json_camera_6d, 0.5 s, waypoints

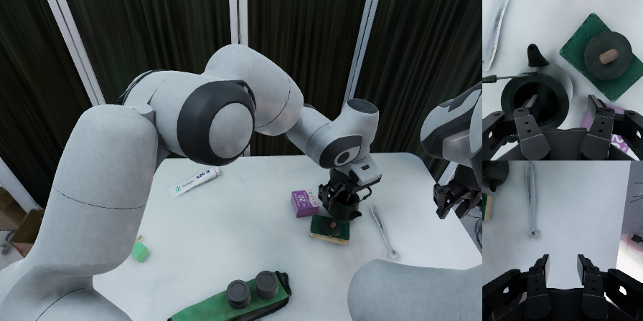R 483 116 722, 3 73 68, 100 -4 0, 35. L 278 118 924, 3 73 68, -90 32 -31, 58. Camera 781, -3 -73 -68
{"right": {"position": [0.483, 0.116, 0.722], "rotation": [-0.031, -0.678, 0.734, 0.999, -0.043, 0.003], "gripper": 0.035}, "left": {"position": [0.278, 0.118, 0.924], "rotation": [0.442, 0.602, -0.666, -0.897, 0.319, -0.307], "gripper": 0.058}}

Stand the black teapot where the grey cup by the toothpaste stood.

{"right": {"position": [0.483, 0.116, 0.722], "rotation": [-0.032, -0.678, 0.734, 0.999, -0.043, 0.004], "gripper": 0.035}, "left": {"position": [0.278, 0.089, 0.895], "rotation": [0.440, 0.597, -0.671, -0.898, 0.317, -0.306], "gripper": 0.058}}
